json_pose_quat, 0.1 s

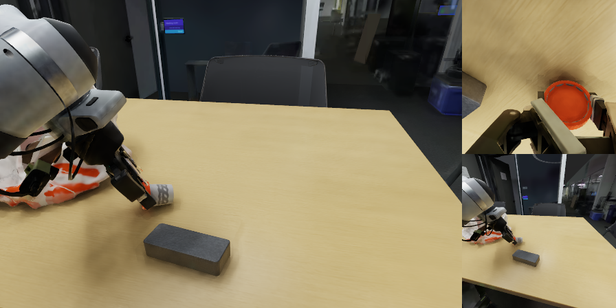R 457 100 28, 38 -24 -89, 50 87 -2, 50. Camera 172 -317 352, 71 54 -45, 60 -80 -2
{"arm": {"position": [0.457, 0.100, 0.028], "rotation": [0.222, 0.250, 0.940, -0.069], "gripper": 0.050}}

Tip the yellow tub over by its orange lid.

{"arm": {"position": [0.475, 0.105, 0.028], "rotation": [0.235, 0.249, 0.938, -0.064], "gripper": 0.010}}
